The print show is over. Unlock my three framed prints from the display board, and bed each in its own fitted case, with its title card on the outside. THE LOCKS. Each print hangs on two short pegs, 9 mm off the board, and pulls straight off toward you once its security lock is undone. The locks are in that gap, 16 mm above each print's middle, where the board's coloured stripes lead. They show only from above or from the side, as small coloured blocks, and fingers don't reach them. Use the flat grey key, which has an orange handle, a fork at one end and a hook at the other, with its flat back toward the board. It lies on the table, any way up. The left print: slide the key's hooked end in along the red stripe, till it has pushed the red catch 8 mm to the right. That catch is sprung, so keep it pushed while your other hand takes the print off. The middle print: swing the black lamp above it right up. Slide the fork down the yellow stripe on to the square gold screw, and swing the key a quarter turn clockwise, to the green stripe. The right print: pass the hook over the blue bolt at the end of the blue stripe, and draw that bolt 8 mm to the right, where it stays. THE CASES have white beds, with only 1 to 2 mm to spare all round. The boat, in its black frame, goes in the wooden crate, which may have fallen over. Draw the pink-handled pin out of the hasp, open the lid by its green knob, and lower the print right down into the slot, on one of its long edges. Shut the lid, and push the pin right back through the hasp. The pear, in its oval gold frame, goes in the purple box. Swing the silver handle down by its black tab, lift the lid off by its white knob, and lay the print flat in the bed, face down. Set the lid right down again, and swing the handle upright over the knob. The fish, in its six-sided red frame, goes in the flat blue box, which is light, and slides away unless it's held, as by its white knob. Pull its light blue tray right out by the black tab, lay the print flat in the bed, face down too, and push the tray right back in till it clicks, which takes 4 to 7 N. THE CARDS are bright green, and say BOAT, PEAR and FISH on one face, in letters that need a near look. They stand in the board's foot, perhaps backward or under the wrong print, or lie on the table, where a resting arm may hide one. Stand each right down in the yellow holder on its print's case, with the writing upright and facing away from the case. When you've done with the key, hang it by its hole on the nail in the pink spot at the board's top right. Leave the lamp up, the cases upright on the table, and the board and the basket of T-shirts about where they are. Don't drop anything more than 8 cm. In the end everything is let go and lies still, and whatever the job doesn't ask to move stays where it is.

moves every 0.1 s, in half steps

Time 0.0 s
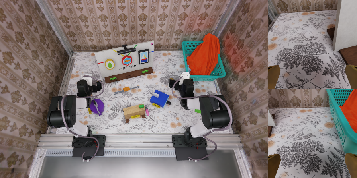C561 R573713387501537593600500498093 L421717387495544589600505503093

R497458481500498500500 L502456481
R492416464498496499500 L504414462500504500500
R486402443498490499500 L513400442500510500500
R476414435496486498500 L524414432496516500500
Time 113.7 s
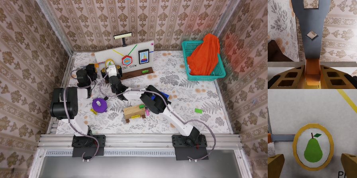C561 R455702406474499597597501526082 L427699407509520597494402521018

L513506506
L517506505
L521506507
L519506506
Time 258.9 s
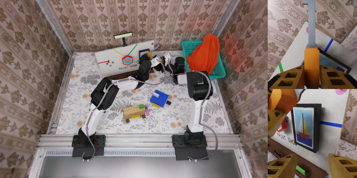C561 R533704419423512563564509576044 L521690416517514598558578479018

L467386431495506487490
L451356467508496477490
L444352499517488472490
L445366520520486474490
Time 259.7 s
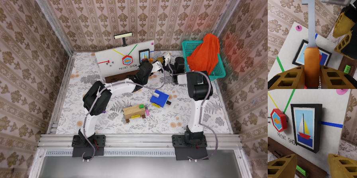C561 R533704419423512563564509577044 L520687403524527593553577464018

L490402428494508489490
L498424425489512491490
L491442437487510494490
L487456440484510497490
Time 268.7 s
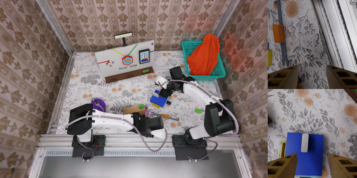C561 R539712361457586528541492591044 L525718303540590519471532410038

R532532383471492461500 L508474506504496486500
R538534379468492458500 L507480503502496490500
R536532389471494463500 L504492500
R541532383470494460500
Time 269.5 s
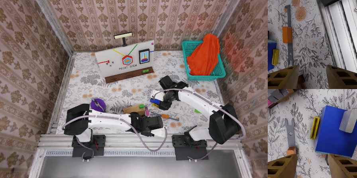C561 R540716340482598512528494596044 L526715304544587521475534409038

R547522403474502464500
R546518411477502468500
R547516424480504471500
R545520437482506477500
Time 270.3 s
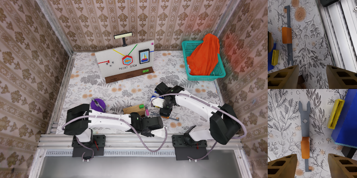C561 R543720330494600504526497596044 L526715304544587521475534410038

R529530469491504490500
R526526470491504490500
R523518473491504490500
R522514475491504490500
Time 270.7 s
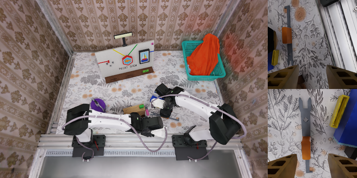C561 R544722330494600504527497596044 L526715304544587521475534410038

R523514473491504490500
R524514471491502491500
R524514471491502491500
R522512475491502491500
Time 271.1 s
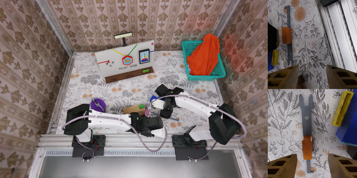C561 R545723329496600503527498596044 L526715304544587521475534410038

R516506483494502493500
R513502486495502496500
R510500487495500496500
R509500489
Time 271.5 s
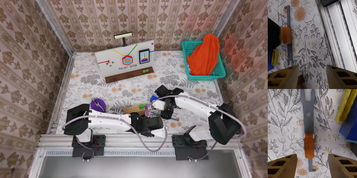C561 R546724327497600501528499596044 L526715304544587521475534410038

R505498493
R502498496
hold
hold
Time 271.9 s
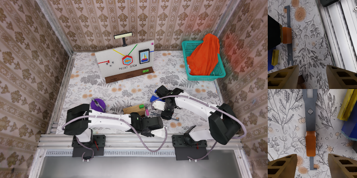C561 R546724327498600500528500596044 L526715304544587521475534410038

hold
hold
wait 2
R500514500
R501530498
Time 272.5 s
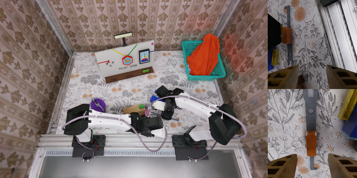C561 R547725326499600500528501596044 L526715304544587521475534410038

R500538500
R492538508
R486534516507502505500
R486526518507502505500
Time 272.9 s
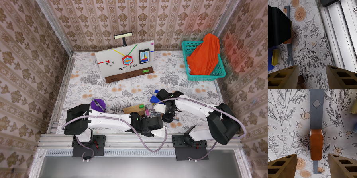C561 R548729324500600499528501596044 L526715304544587521475534410038

R486524518505502504500
R486522518505502504500
R487526514
R490528513
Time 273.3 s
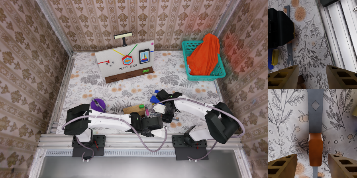C561 R548732324499600499528501596044 L526715304544587521475534410038

R488528512
R487522514
R487514514
R489510515
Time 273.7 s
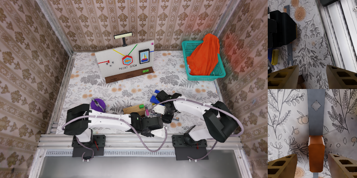C561 R548734324499600499528501596044 L526715304544587521475534410038

R490510513
R490510513
R491510511
R491508509
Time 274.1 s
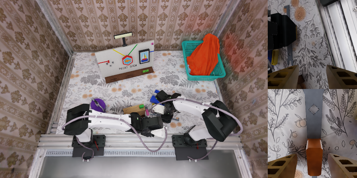C561 R547734325499600500528500596044 L526715304544587521475534410038

R495504507
R496502505
hold
hold
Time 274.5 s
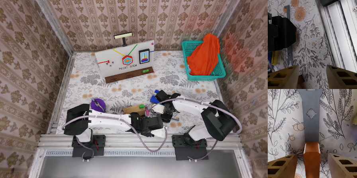C561 R547735326498600501529500596044 L526715304544587521475534410038

hold
hold
R501498498500500500465
R501498498500500500465
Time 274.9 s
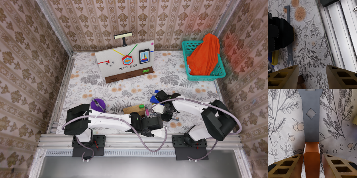C561 R547735326498600501529500596022 L526715304544587521475534410038

R501498498500500500482
R501500498500500500492
R500498500500500500492
R501500498500500500492
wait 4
R501470498
R501442498
R501422518499506506490
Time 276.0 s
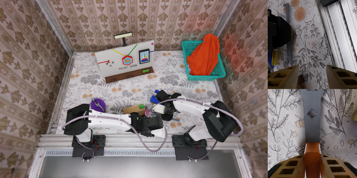C561 R547732325498600501529500596018 L526715304544587521475534410038

R496412540501514513490
R500430564499524522490
R503450571496528529490
R499468548494518524490
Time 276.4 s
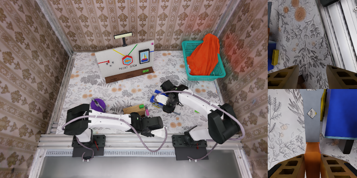C561 R549723336490599505544500590018 L526715304544587521475534410038

R490474552495516526490
R484474565495518531490
R483474558498516530490
R484470571501520531490
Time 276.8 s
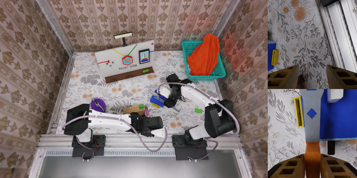C561 R550721343482598504555507583018 L526715304544587521475534410038

R480468579503522537490
R479464596506528542490
R484462605507536544490
R481458603508536545490
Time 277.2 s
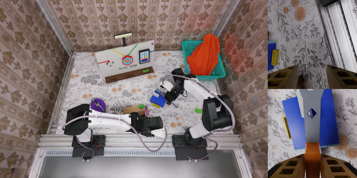C561 R550719354470595507566516573018 L526715304544587521475534410038

R479456602509538548490
R479454602509538548490
R481454603509538548490
R480452605512538547490
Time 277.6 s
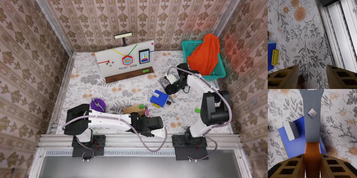C561 R550716365456589515576528558018 L526715304544587521475534410038

R482450606512540547490
R484448605512540547490
R487446608514540548490
R489446609514540548490
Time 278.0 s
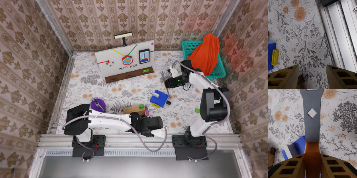C561 R550713376447581526582541541018 L526715304544587521475534410038

R490444607516540549490
R492440608516540549490
R493436609518540548490
R495438605516540547490
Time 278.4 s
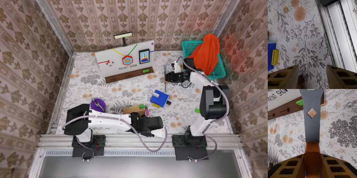C561 R550710387441571540581554523018 L526715304544587521475534410038

R498438604517540545490
R499440600517540545490
R501444597517540545490
R503446591517540545490
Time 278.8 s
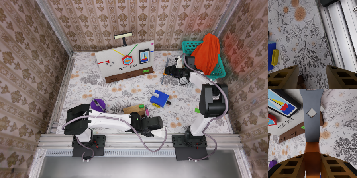C561 R550705398440559554573568507018 L526715304544587521475534410038

R505450588515540544490
R508450587515540544490
R509448587516542542490
R515448585516544538490
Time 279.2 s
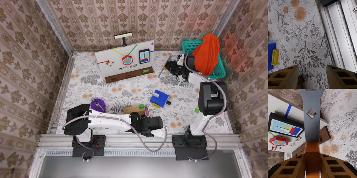C561 R551702407443548566559581492018 L526715304544587521475534410038

R518448582517546536490
R513446578519546537490
R511444575519546537490
R511446568519546537490
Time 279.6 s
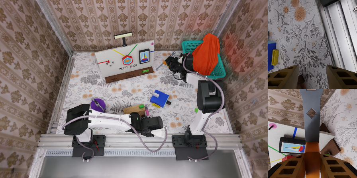C561 R552698415451540578542589481018 L526715304544587521475534410038

R514444567519546537490
R517442565519548537490
R520442564519548537490
R519436565521548538490
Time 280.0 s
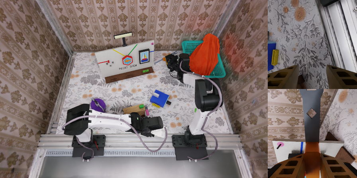C561 R553697421464535586523593472018 L526715304544587521475534410038

R521430566522550538490
R516430562525538528490
R512428558527524518490
R510432552526514510490
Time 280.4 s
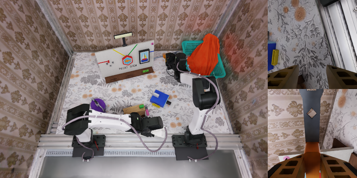C561 R554697425475532591507595469018 L526715304544587521475534410038

R507440549526510505490
R504446545525506502490
R500448544523504502490
R492448547523504502490
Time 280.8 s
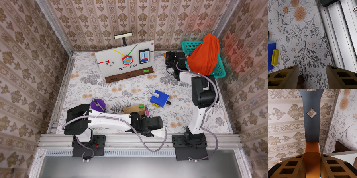C561 R554696428476531592506595469018 L526715304544587521475534410038

R486448551523504502490
R479452552523502502490
R480458550522502501490
R488458543520504500490
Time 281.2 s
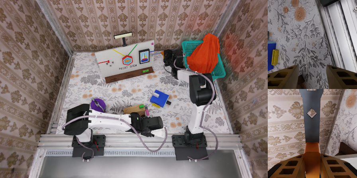C561 R551696432476530592506595471018 L526715304544587521475534410038

R493458541520504500490
R495456541520504500490
R495460541519504502490
R495464541517504501490
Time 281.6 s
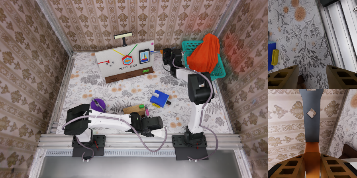C561 R550696435476528593505596472018 L526715304544587521475534410038

R494466539517502501490
R493466541517502501490
R495466535515502500490
R498468530515502500490
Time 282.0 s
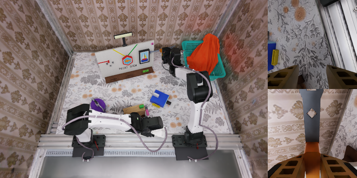C561 R549696438476527593505596473018 L526715304544587521475534410038

R500468524515502500490
R500468524515502500490
R500468524515502500490
R500466524515502500490
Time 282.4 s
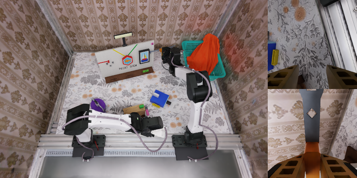C561 R548696439476527593505596474018 L526715304544587521475534410038

R501468518513502499490
R501470512513502501490
R501476507511502500490
R499484506507502499490
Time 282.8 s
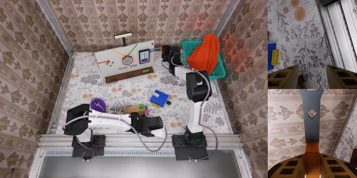C561 R549693441477523595504597478018 L526715304544587521475534410038

R498490504
hold
hold
hold
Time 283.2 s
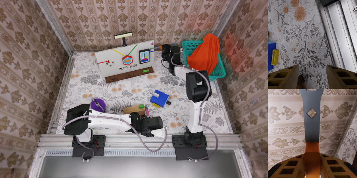C561 R548691441478521595504598479018 L526715304544587521475534410038

hold
hold
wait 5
R493502501
R485502504
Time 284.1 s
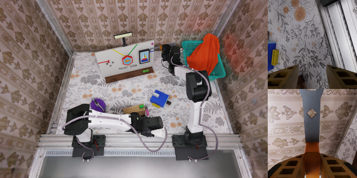C561 R548691441478521595505598480018 L526715304544587521475534410038

R470502500
R459504495
R453506488
R456508487497500501490
